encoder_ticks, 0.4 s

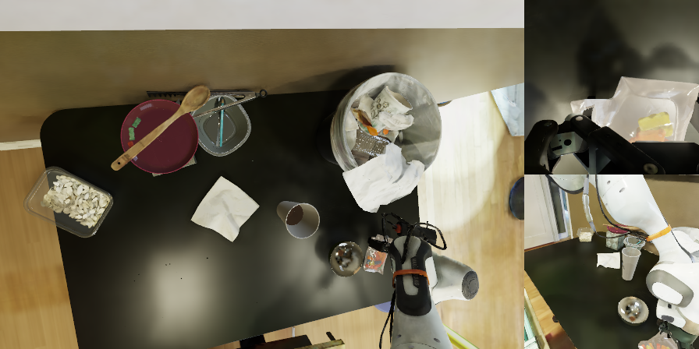R joints -15 59 -36 -97 50 139 120, 428 -483 2, 0 0 -100, -31 -95 1, 85. Camera 760 121 840, -6 -20 -98, -5 -98 21
1880,2725,1638,944,2614,3627,3417,85

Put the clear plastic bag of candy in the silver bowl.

1880,2720,1635,944,2614,3619,3420,34
